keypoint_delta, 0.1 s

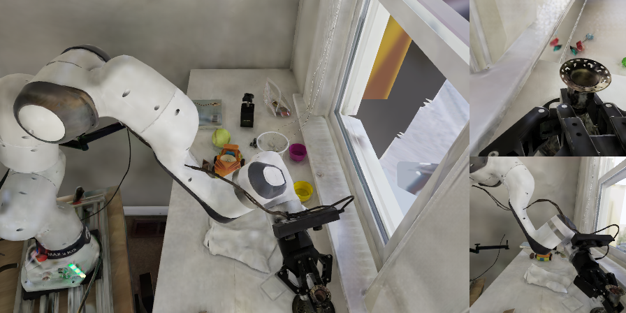R 175 695 254, 31 40 -87, -94 0 -33, 23. Camera 742, 0 71 70, 100 0 0

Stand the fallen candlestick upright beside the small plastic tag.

R500500500479500492522500507
